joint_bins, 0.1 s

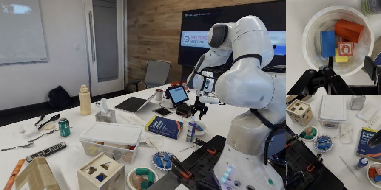R joints -50 48 1 -102 8 142 -25, 405 -448 113, -1 17 -99, 53 84 14, 56. Camera -93 563 667, 69 -64 -35, -67 -74 4

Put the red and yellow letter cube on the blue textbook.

124 132 132 127 130 135 124 162
